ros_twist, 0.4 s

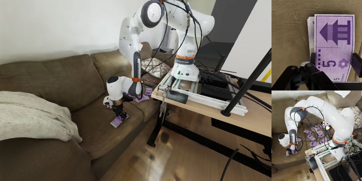R 288 463 195, -2 -3 -100, -98 17 1, 62. Camera -76 812 779, 44 -70 -56, -85 -53 0

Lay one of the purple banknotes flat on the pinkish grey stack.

twist: {linear: {x: 0.002, y: 0.001, z: -0.001}, angular: {x: 0.00, y: 0.01, z: -0.01}}
gripper: {position: 0.022}
